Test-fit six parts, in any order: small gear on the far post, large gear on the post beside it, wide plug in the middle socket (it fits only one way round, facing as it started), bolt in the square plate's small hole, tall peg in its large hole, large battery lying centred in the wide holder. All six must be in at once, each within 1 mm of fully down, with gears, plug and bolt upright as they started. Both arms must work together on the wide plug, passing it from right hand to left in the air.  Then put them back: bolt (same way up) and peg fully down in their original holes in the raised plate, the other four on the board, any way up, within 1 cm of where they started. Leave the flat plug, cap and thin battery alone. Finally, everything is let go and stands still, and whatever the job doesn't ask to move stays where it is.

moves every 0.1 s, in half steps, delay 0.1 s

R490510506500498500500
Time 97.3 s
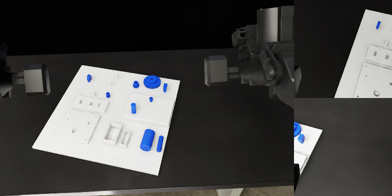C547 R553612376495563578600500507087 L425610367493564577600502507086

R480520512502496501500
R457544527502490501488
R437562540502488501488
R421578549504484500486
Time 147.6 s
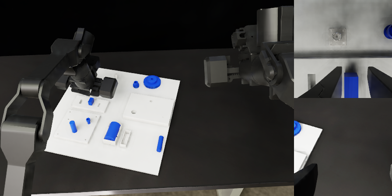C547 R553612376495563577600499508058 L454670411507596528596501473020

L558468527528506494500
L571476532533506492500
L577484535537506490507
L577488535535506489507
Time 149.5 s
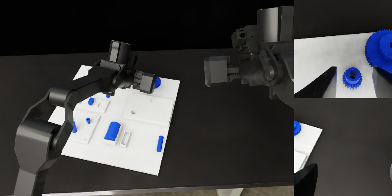C547 R553612376495563577600499508058 L488667428526565571594501465028

L505530516
L504530513501500498496
L502528510
L500518504500500500495
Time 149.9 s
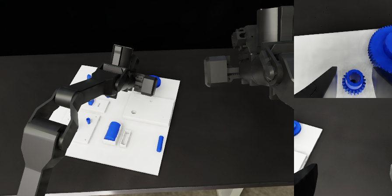C547 R553612376495563577600499508058 L489672430526565571594501465025

L501512503
L499506502502500501489
L500502500502500501489
hold
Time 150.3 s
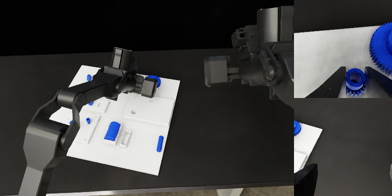C547 R553612376495563577600499508058 L489674430527565572593501464014

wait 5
L500498500
L495488502500498500495
L489482503498498499495
L465466511500494500495
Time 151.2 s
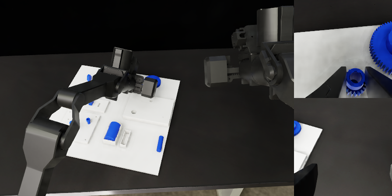C547 R553612376495563577600499508058 L489673430526565571594501465013

L442456517502490501505
L422466521502486501500
L417480522501486498500
L437500517500490500500
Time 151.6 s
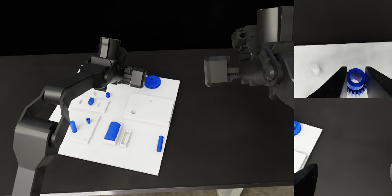C547 R553612376495563577600499508058 L477666434521565573596502472013

L461510511500492500500
L487510504
L496508503
L499504502
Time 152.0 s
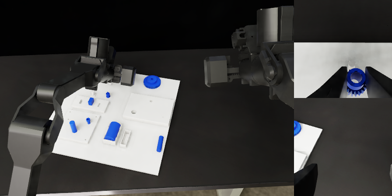C547 R553612376495563577600499508058 L470668436517565574597502476013

hold
hold
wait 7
L504500506
L503502513
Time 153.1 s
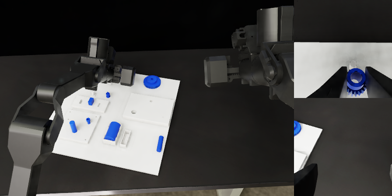C547 R553612376495563577600499508058 L470668436517564574597502476013

L504500518
L503502520
L503500520
L504504518
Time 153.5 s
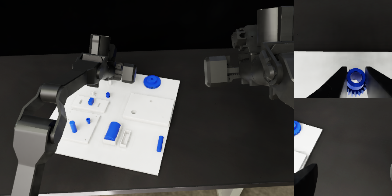C547 R553612376495563577600499508058 L470668440517564575597502476013

L504504509
L501508503
L500508500
L500508500
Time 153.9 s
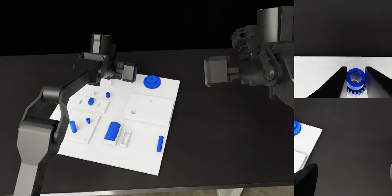C547 R553612376495563577600499508058 L471669442517565574597502476013

L500506500
L500506500
hold
hold
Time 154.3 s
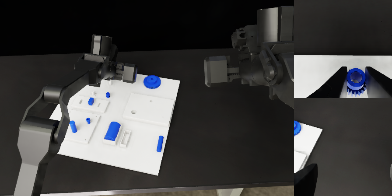C547 R553612376495563577600499508058 L471670442517565574597502476013

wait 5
L500506500
L500512500
L500518500
L500518500
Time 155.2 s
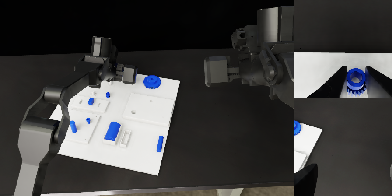C547 R553612376495563577600499508058 L471672442517565574597502476013

L500512500
L500508500
L499502502500500500514
L500502500498500499511
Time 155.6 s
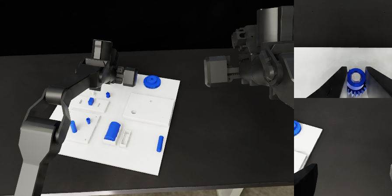C547 R553612376495563577600499508058 L471674442517565574597502476015

L500500500498500499506
hold
hold
hold
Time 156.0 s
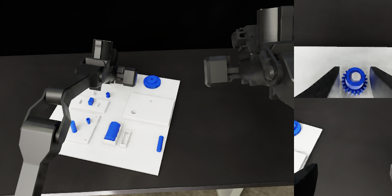C547 R553612376495563577600499508058 L471674442517565574597501476024

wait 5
L500494500
L500492500
L508478497502502501500
L516468495
L541462485503508499507
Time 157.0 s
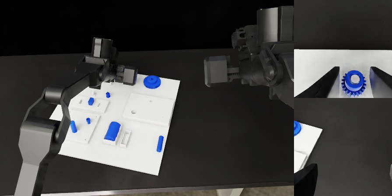C547 R553612376495563577600499508058 L472671441518565574597501476024

L563460478503512499507
L588472469504516497514
L604482464504518497509
L600498464504516497511
